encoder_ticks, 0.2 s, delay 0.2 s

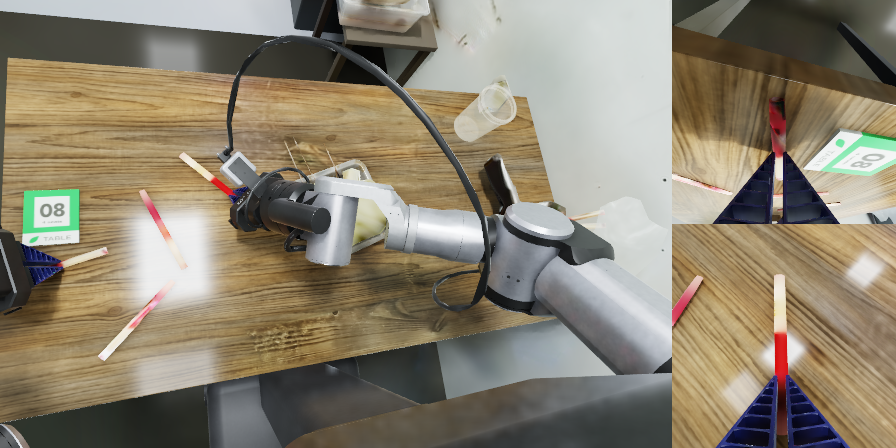R joints -57 -11 76 -68 -25 41 -50, 400 134 11, 43 47 -77, 72 -69 -1, 11. L joints -12 40 20 -59 61 87 16, 289 429 12, 11 -36 -93, 96 28 0, 10. Camera 171 182 734, 20 -32 -93, -13 -95 30
1405,1928,2908,1278,1769,2510,1483,11,1908,2505,2277,1374,2739,3037,2236,10

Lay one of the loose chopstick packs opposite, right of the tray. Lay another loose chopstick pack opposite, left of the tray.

1374,1878,2896,1156,1746,2596,1504,0,1952,2533,2289,1250,2776,3093,2158,0
